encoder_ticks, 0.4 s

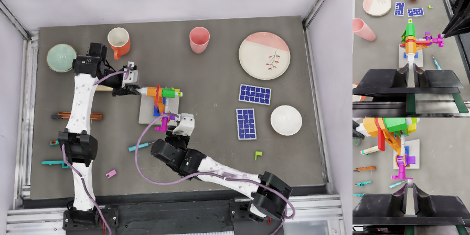R joints 61 92 67 -31 41 62, 266 -5 142, 77 6 -64, -13 -96 -25, 14. L joints -9 135 138 -91 59 87, 429 108 183, -13 -84 -52, -99 14 2, 13. Camera -14 -11 1441, 26 -1 -97, -5 -100 0
2747,3095,2815,1699,2518,2753,14,1943,3581,3617,1011,2714,3038,13

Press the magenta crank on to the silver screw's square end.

2753,3118,2807,1740,2526,2755,0,1942,3576,3609,1015,2714,3031,0
